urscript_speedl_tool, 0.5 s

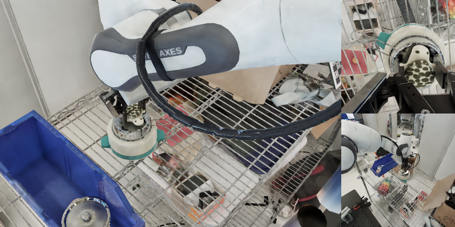R -88 608 571, -3 100 3, -81 -1 -58, 47. Camera 718, 0 73 68, 100 0 0

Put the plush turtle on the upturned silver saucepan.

speedl(in_tool([-0.001, -0.001, 0.000, -0.01, 0.00, 0.00]), a=5)
rq_move(30)
